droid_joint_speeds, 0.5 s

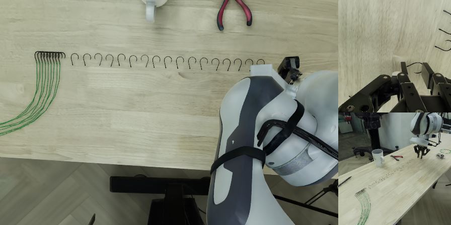R joints -3 50 -20 -100 28 147 46, 599 -247 38, 1 0 -100, 100 8 1, 28. Camera 645 -10 751, -15 2 -99, 1 -100 -2

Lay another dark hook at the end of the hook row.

[0.04, 0.15, -0.04, 0.21, 0.07, -0.09, 0.37, 1.00]
